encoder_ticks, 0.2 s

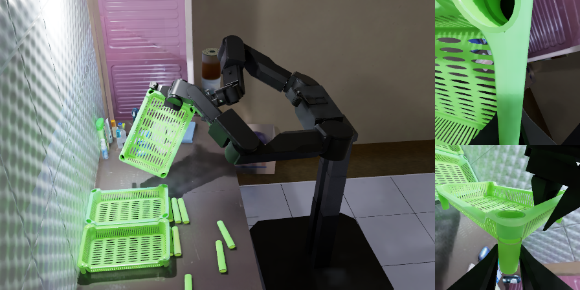R joints -114 29 110 -119 -40 -39 69, 608 -55 312, 96 13 -26, 29 -43 86, 24. L joints 98 -11 -64 62 115 29 -72, 680 -61 352, 12 -74 -66, -45 -63 63, 13. Torso joints 120. Base. Camera 727 1523 1223, -11 -82 -56, -99 14 0
746,2377,3299,690,1588,1609,2830,24,3162,1922,1323,2753,3357,2375,1226,13,120,0,0,2048

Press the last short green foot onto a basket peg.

741,2364,3289,696,1583,1611,2827,0,3162,1926,1323,2750,3357,2370,1225,0,120,0,0,2048
